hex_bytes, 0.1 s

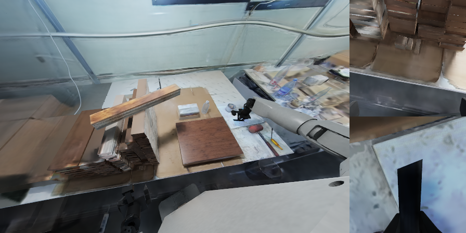R 592 724 537, 1 100 0, 7 0 100, 17. L -200 644 13, -24 71 66, 94 0 34, 89. Base. Head -25 52. Camera 825, 0 78 62, 100 0 0

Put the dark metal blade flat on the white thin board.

78F84C8A580A7F680DFFF80080080080080080001E800800800800800
